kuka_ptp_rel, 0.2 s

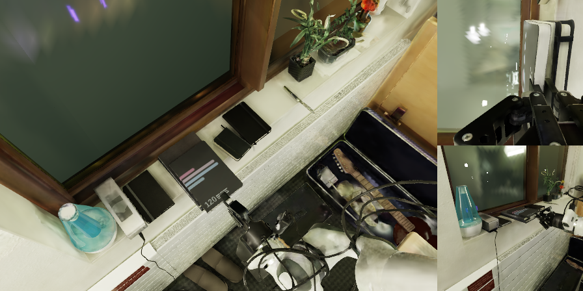R joints 28 5 -8 -145 -154 116 78, 618 139 35, 100 -5 2, 2 -3 -100, 10. Camera 410 350 944, 34 -30 -89, -67 -74 0

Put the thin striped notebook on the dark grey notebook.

PTP_REL {A1 -0.03, A2 -0.12, A3 -0.02, A4 0.07, A5 0.03, A6 0.39, A7 0.09}
GRIP(0.0)
